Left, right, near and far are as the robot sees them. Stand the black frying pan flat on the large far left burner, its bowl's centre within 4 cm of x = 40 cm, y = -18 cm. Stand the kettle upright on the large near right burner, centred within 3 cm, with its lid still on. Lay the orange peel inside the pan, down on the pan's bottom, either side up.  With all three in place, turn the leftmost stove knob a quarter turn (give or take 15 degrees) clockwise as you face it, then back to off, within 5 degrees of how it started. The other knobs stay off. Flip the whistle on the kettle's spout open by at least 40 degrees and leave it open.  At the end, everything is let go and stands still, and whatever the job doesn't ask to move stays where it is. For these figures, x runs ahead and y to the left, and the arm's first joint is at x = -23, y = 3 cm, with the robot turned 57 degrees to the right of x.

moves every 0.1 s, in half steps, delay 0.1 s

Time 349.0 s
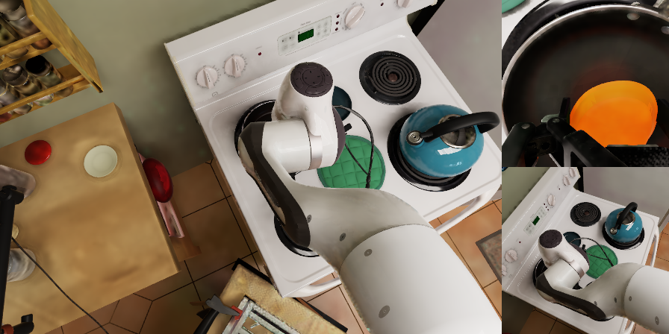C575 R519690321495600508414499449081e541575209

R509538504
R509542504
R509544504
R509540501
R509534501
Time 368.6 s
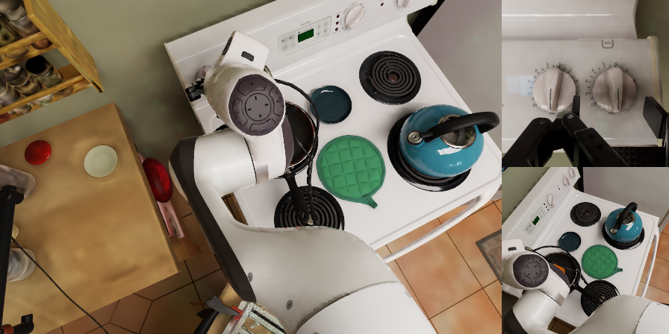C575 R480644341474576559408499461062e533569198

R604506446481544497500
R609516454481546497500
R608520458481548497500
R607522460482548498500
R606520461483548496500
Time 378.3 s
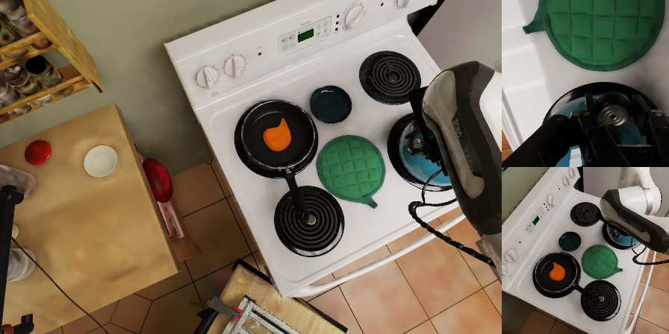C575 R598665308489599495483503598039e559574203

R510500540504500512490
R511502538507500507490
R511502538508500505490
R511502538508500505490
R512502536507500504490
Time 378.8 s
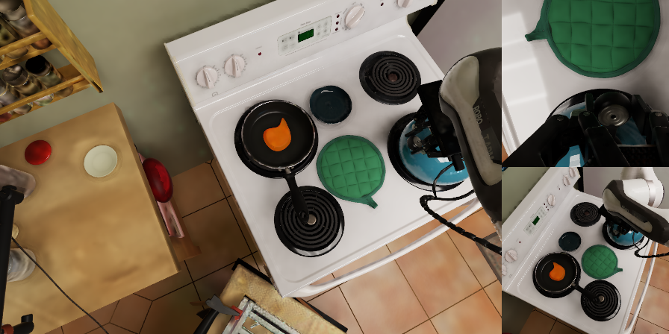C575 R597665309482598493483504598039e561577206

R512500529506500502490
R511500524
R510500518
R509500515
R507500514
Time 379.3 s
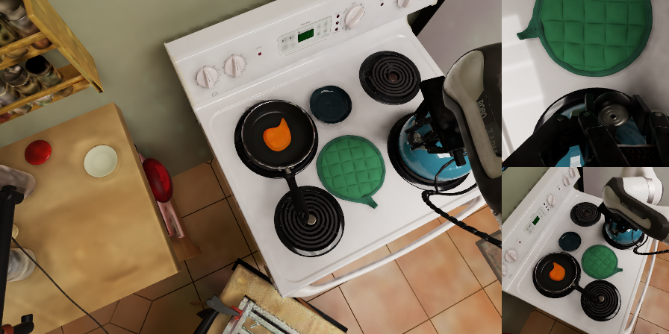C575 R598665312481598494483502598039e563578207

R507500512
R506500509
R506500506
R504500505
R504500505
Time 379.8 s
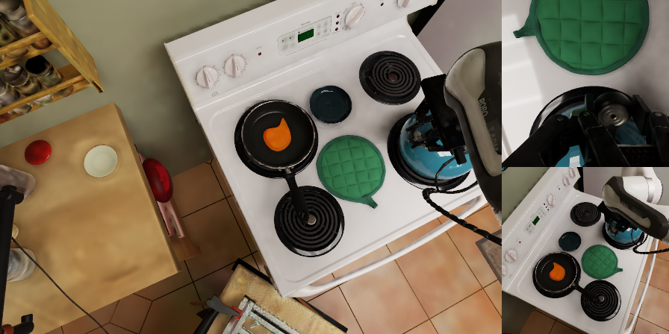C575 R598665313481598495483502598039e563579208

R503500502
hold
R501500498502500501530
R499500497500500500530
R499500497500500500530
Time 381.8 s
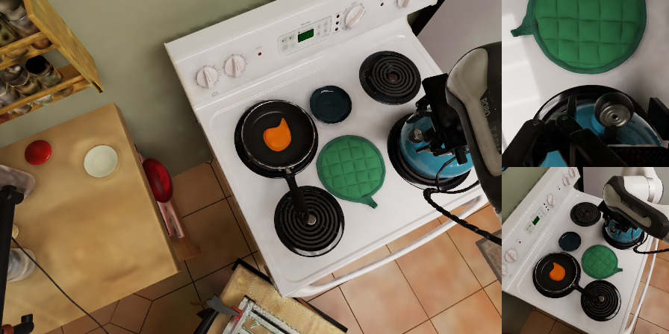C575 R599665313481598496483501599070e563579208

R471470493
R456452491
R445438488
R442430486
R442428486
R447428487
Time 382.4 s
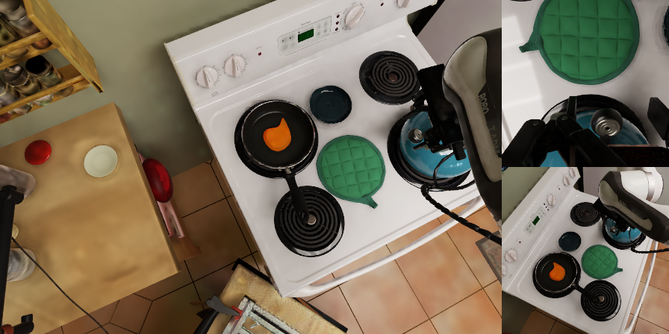C575 R591655312482598495483501598070e559576205

R450428489
R455432492
R458436494
R471456500
R482476505
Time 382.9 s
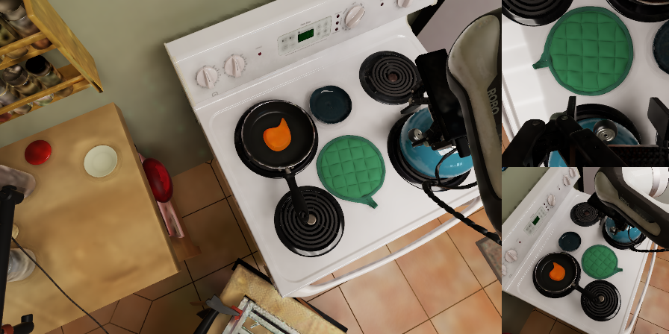C575 R583642309482598495483502598070e555572200

R492492509
R497500512
R497502512
R497502512
R497502512
R500502512
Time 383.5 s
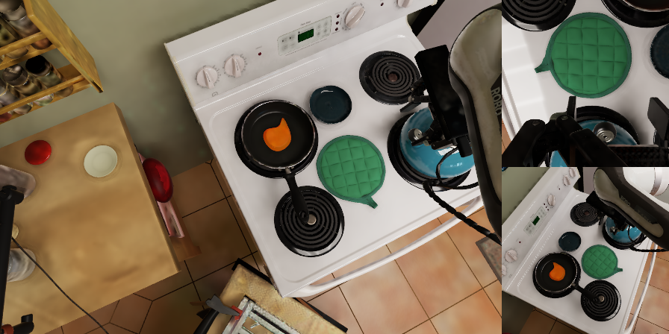C575 R582640309482598496483501598070e554571199

R502502511
R503500507
R502500504
hold
hold
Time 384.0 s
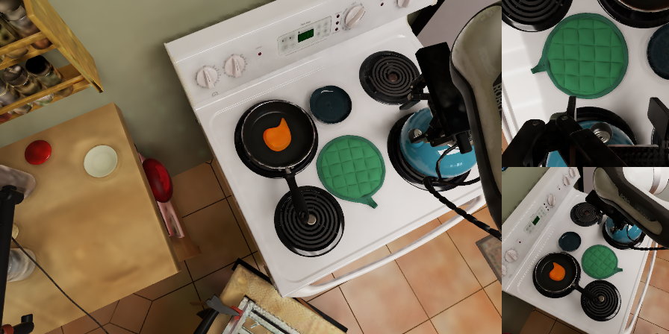C575 R582640310481598496483501599070e555572200

hold
hold
hold
hold
hold
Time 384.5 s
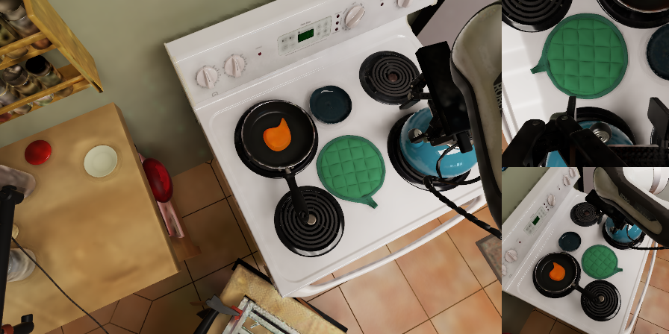C575 R582640311481598496483501598070e555572200

hold
hold
hold
hold
hold
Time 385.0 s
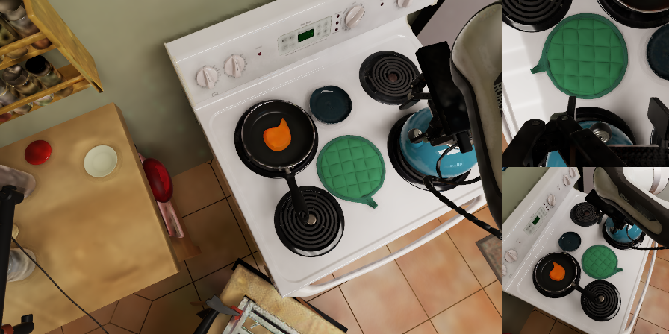C575 R582640311481598496483501598070e555572200

hold
hold
hold
hold
hold
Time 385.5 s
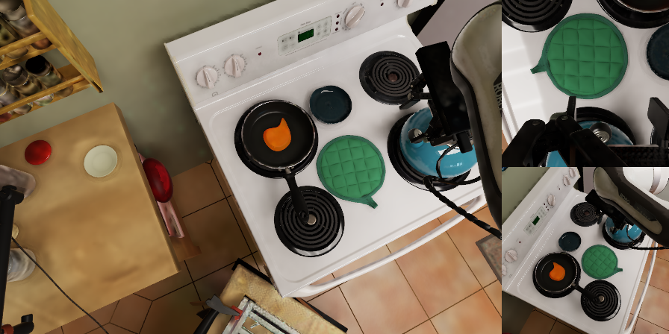C575 R582640311481598496483501598070e555572200

done
